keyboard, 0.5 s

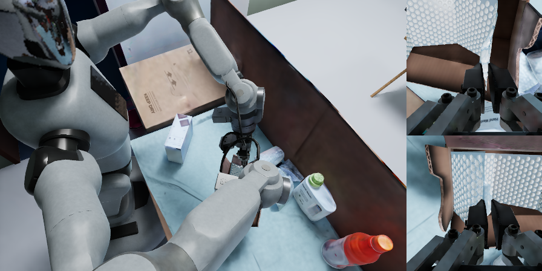R 112 796 223, -2 99 14, 26 -13 96, 8. L 147 795 353, 14 95 -29, 23 25 94, 9. Camera 1005, 0 86 52, 100 0 0

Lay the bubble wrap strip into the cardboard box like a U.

R> a6 f47 s15 x8 L> d1 f47 w12 i3 l1 x9
